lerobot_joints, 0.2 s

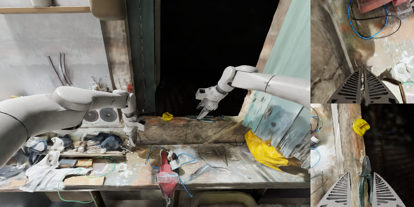R joints 32 -52 -84 -80 12 -30 54, 749 -258 245, 46 19 -87, 89 -16 43, 64. L joints -36 14 124 -40 -27 2 -62, 660 167 72, 6 -2 -100, -95 32 -6, 7. Base. Camera 57 24 700, 88 0 -48, 0 -100 -1
{"right_j1.pos": 32.3, "right_j2.pos": -52.1, "right_j3.pos": -84.2, "right_j4.pos": -79.9, "right_j5.pos": 12.2, "right_j6.pos": -29.8, "right_j7.pos": 54.1, "right_grip.pos": 54, "left_j1.pos": -36.4, "left_j2.pos": 14.4, "left_j3.pos": 124.4, "left_j4.pos": -40.0, "left_j5.pos": -27.2, "left_j6.pos": 1.8, "left_j7.pos": -61.8, "left_grip.pos": 6, "forward.pos": 0.0, "left.pos": 0.0, "turn_left.pos": 0.0}

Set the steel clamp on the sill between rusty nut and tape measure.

{"right_j1.pos": 32.3, "right_j2.pos": -52.1, "right_j3.pos": -84.2, "right_j4.pos": -79.9, "right_j5.pos": 12.2, "right_j6.pos": -29.8, "right_j7.pos": 54.1, "right_grip.pos": 54, "left_j1.pos": -38.8, "left_j2.pos": 15.6, "left_j3.pos": 124.5, "left_j4.pos": -43.4, "left_j5.pos": -27.6, "left_j6.pos": 3.5, "left_j7.pos": -62.2, "left_grip.pos": 0, "forward.pos": 0.0, "left.pos": 0.0, "turn_left.pos": 0.0}
